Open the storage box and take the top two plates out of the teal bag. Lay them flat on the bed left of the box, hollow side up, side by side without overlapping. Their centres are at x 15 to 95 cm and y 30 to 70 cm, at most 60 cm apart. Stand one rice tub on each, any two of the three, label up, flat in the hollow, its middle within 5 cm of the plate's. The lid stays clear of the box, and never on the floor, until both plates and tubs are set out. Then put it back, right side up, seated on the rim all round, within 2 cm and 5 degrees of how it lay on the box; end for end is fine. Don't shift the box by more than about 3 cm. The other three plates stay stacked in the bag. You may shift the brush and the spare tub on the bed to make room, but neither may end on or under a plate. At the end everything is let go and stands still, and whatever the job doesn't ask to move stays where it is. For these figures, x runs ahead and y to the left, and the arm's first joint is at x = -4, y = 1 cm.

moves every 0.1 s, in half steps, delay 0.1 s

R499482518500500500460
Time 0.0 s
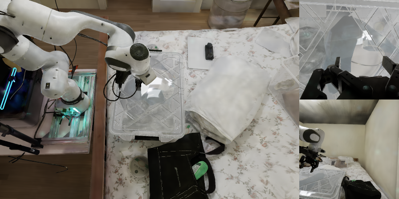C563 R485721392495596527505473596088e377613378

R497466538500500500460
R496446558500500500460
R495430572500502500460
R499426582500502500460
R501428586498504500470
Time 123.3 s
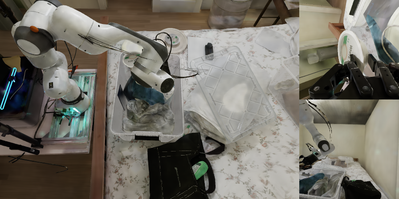C563 R482716415457556571529583452034e409616379

R513504589496484496490
R519504591496484496490
R523506589496484496490
R525508589496484496490
R525508591496482496490
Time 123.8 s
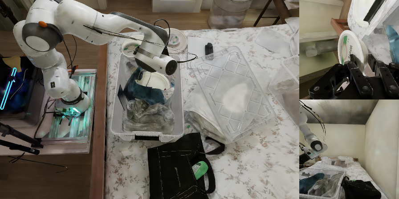C563 R480716431451556566534583455034e410617383

R525508591496482496490
R525508593496482496490
R527508595496482496490
R527508595496484494490
R527508595496484494490
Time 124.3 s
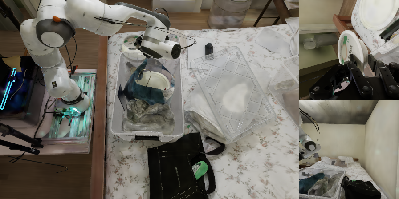C563 R480716450443557559540582459034e417619390

R527508597496482496490
R527506597496482496490
R528506599498482496490
R526506601498482496490
R524506599498482498490
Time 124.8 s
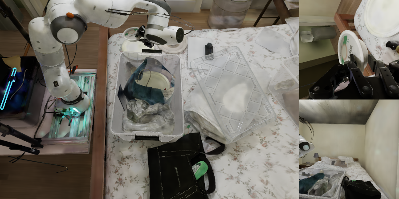C563 R481717465438558553544581463034e422623396

R524506599498482498490
R522504601500482498490
R522502599500480500490
R521510597500480500490
R521518597500480500490
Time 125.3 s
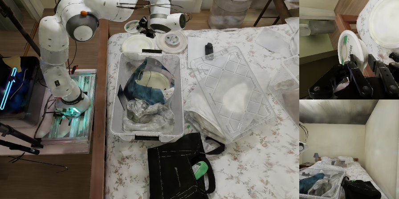C563 R482719483434559546549581467034e429629405

R521526591498480500490
R521544583498482500490
R521558575498482500490
R522566565498484500490
R520578549498486500490
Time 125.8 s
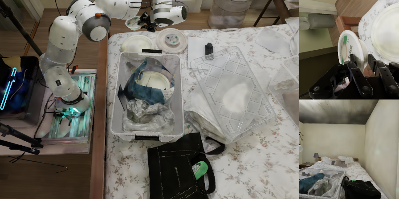C563 R482725500429559539552581473034e437639414

R519586535498488498490
R519586525498490498490
R519590517498492496490
R520594511500492494490
R520596509502492490490
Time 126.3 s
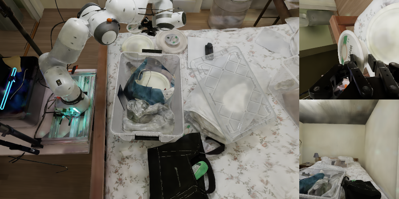C563 R482742507426557535550582473034e443653421

R520598507504494490490
R518598507504494490490
R518596507504494490490
R518598507504494492490
R518598509504494492490
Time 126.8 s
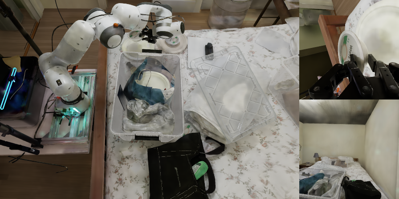C563 R482758507426557534550582473034e447661424

R518596509504494492490
R518570511504494492490
R518560511504494492490
R518552513506496490490
R518548511506496490490
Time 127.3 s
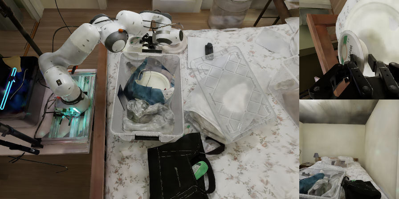C563 R482775506425557534550582473034e450671426

R516538511506496492490
R516534511506494492490
R516530511506496492490
R516528511506496492490
R516526509506496492490
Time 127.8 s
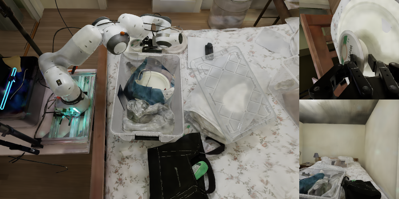C563 R483781506426558534551582473034e451676427

R516526509506496492490
R516524511506496492490
R514524510506496492490
R514518510506496492490
R514512510506496492490
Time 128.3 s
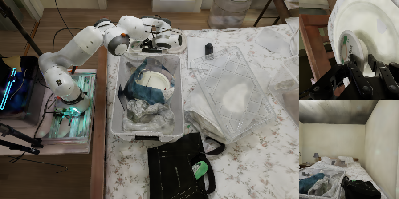C563 R483785506426558534551582473034e451678427

R514510508504496494490
R514510508504496494490
R512510506504496494490
R510510502502496494490
R508508498
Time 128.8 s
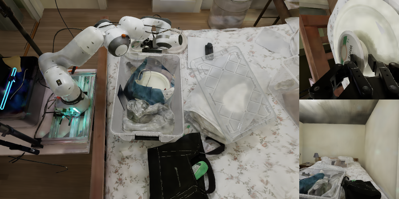C563 R484786508426558534553581475034e451680428

R506508496
R504508496
R504506494
R502504494
R500504496
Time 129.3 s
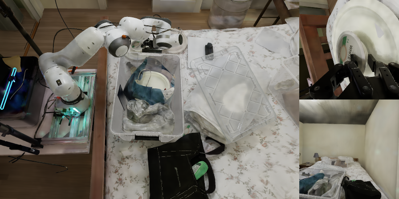C563 R484786508427559534554581476033e451681428

R500502496
R500502496
R500502496
R500502496
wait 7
R498498498500500500514
R498496498500500500505
R498494498500500500506
R496490500
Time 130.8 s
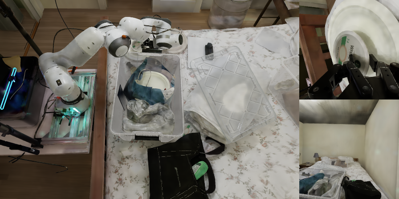C563 R485787508427560533555580476037e452681427

R504482496
R512472494
R524460489
R532446489
R532430489500500502507
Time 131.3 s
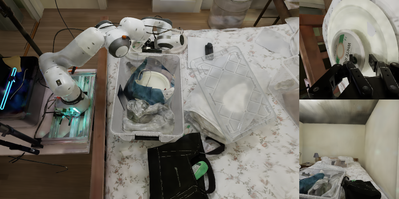C563 R489787505429562533556579475038e452680427

R528418491498500500507
R520396495490500488505
R512376496483500475500
R502360498477500465500
R492352500475502459500
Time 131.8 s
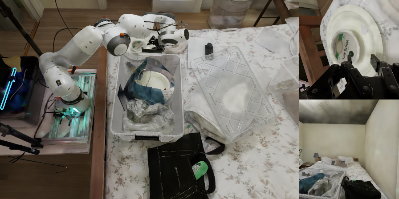C563 R499777502436570531565571473045e451673425

R484352495474504457500
R480358489474506457500
R472398487481508473500
R466436487490508488500
R466472489496508500500
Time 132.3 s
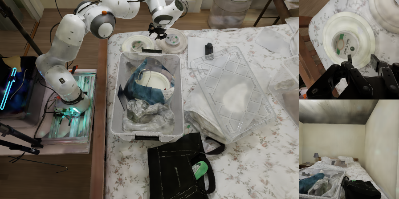C563 R502754503459589519582545466045e437651428

R472492489498508504500
R476494495498508504500
R476488501500506504500
R478482507500506504500
R482480509
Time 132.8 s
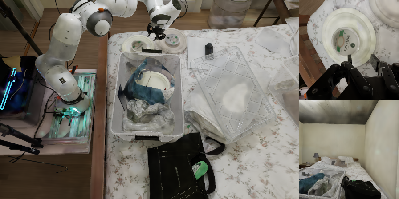C563 R500754500459590517582544463045e435647427

R488484510
R494492506
R498498504
hold
R502504500
